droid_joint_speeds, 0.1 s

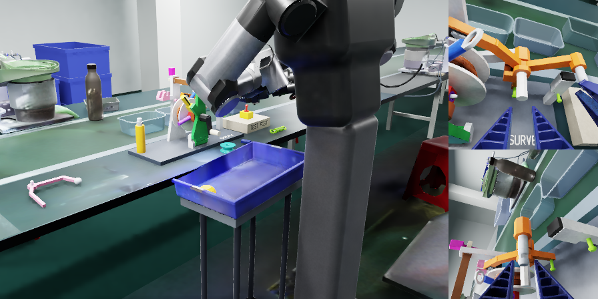R joints -21 -60 52 -113 61 22 91, 448 -113 161, 85 48 -20, 1 -41 -91, 24. L joints -44 20 -70 -113 -22 90 -6, 416 -33 148, 88 -10 -46, 3 -96 27, 24. Camera -569 1004 473, 64 -69 -33, -73 -68 1

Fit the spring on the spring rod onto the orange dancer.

[0.08, -0.05, -0.03, -0.07, 0.06, 0.02, 0.03, 0.77, 0.00, 0.00, 0.00, 0.01, 0.00, -0.01, 0.00, 0.76]
